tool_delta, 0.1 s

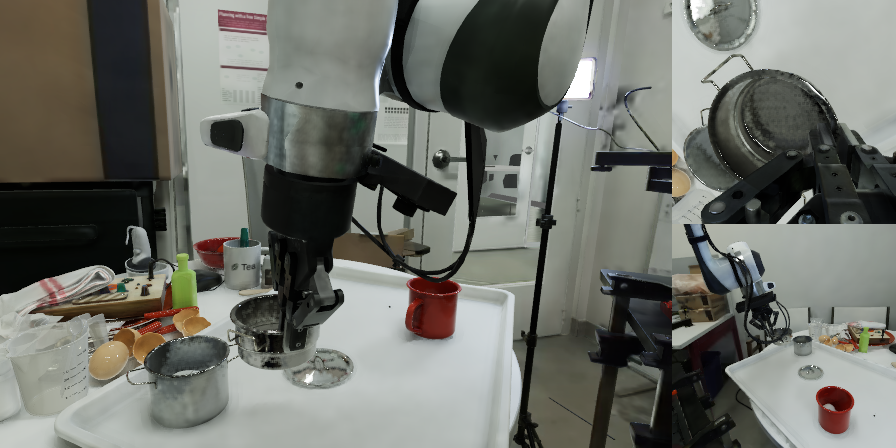R -40 179 356, -12 97 20, 42 23 -88, 9. Camera 323, 0 20 98, 100 -1 0

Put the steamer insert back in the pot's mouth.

R479477498499503499491
